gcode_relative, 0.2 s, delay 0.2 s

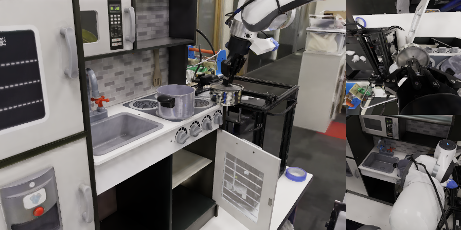R 616 -116 600, 24 -2 -97, 8 100 0, 23. Camera 156 884 886, 53 -77 -36, -82 -58 1

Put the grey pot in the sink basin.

G91 G1 X0.4 Y-0.4 Z4.4 A0.1 B0.2 C0.1 S28.1
